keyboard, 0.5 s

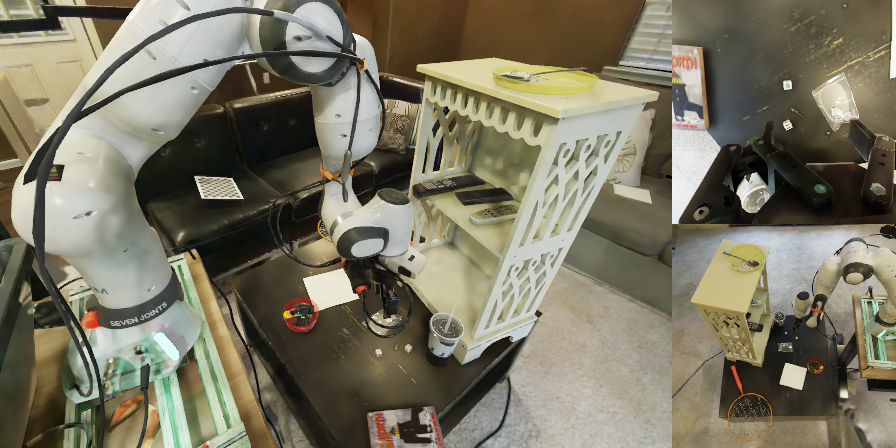R 118 686 590, 1 100 2, -16 -2 99, 74. Camera 900, -1 58 81, 100 1 0

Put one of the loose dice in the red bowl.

> a5 f57 s11 k1 e1 j1
